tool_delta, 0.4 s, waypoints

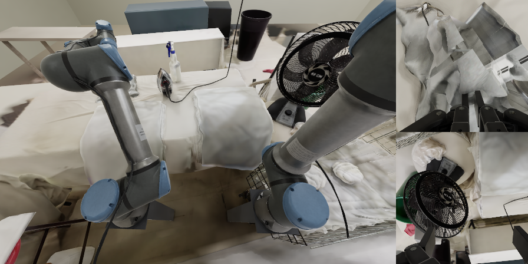R 549 -62 296, -2 88 48, -100 -2 0, 87. L -584 540 869, -26 97 2, 10 0 99, 9. Camera 660, -1 82 57, 100 1 0

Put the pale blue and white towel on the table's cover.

L499501505500500500491
